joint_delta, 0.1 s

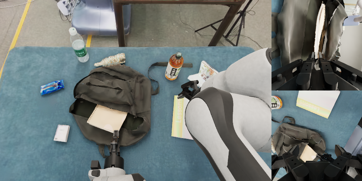R joints 9 -26 -8 -145 13 121 27, 409 -199 305, 4 25 -97, -97 -21 -10, 85. L joints -25 11 -23 -165 129 114 53, 365 47 86, 92 1 -40, 40 0 92, 8. Camera 243 -37 876, 39 0 -92, -1 -100 0

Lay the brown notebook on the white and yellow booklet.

R542597454576591505381500 L471340460456324617572492
